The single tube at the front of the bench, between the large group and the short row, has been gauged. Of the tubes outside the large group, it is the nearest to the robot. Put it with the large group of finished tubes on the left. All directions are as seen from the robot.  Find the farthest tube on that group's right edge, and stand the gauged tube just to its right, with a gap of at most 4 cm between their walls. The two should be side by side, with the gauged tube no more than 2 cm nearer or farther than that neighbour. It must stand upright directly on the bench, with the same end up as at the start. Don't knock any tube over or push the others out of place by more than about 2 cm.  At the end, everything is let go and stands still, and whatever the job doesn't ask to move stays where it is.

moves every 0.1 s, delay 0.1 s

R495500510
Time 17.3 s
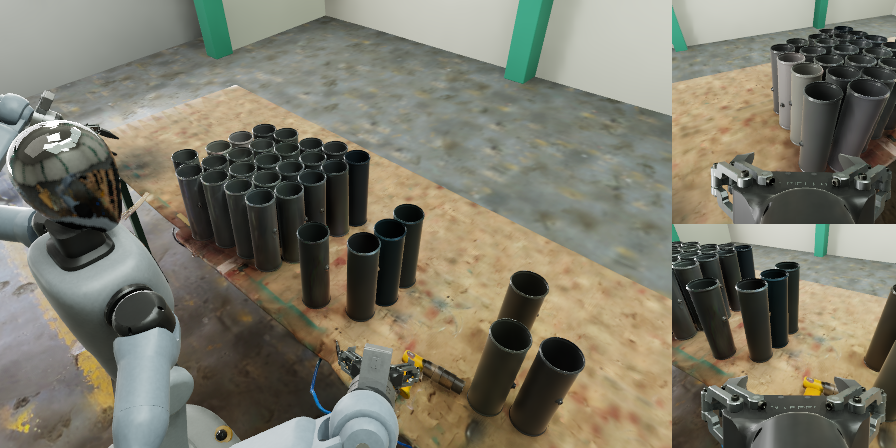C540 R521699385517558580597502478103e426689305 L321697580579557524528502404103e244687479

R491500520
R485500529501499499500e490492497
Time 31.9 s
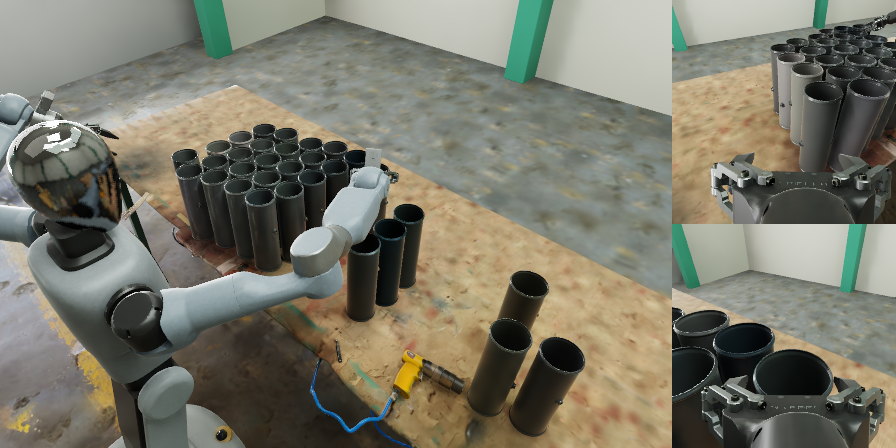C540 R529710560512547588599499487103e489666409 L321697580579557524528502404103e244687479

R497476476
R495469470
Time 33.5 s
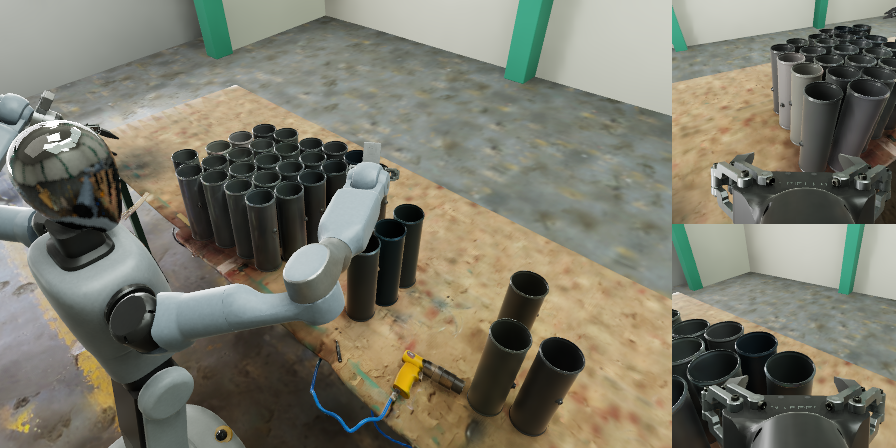C540 R526693539512547588599499487103e489657387 L321697580579557524528502404103e244687479

hold
hold
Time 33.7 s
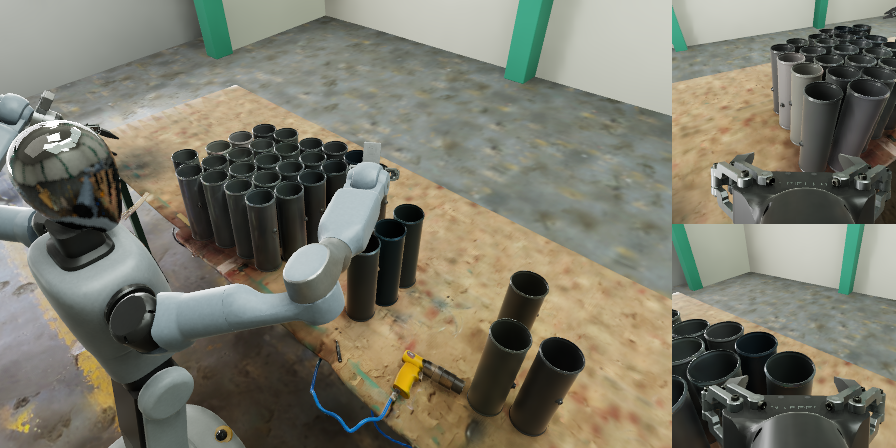C540 R526693539512547588599499487103e489657387 L321697580579557524528502404103e244687479

hold
hold
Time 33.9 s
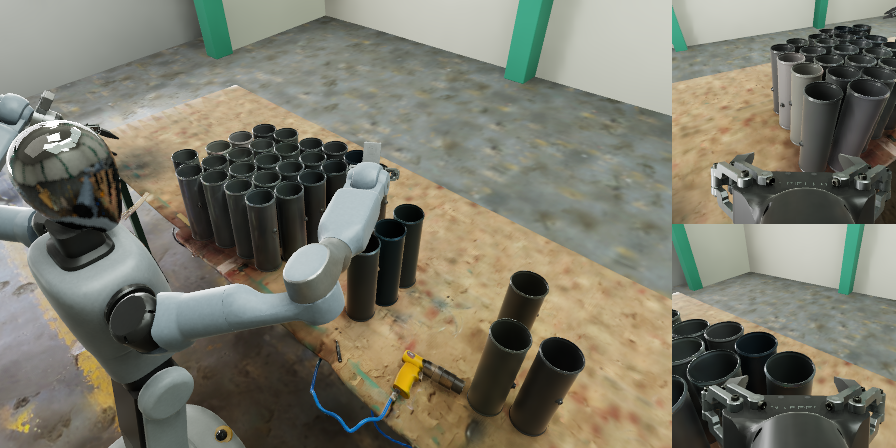C540 R526693539512547588599499487103e489657387 L321697580579557524528502404103e244687479

hold
hold
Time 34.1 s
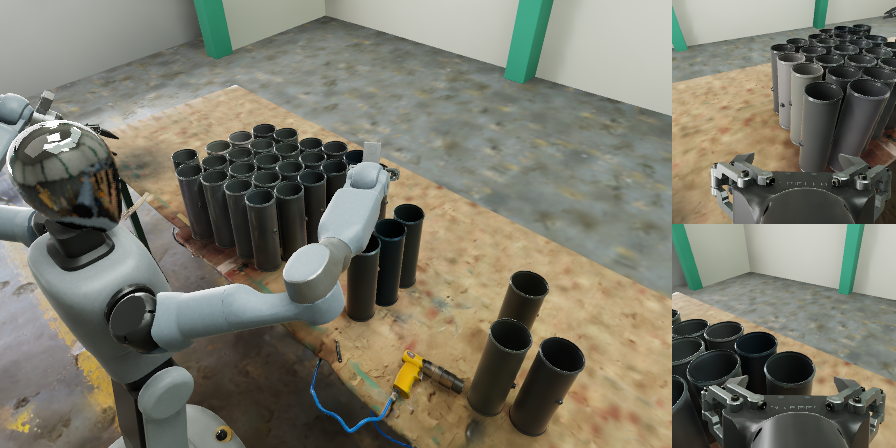C540 R526693539512547588599499487103e489657387 L321697580579557524528502404103e244687479

done
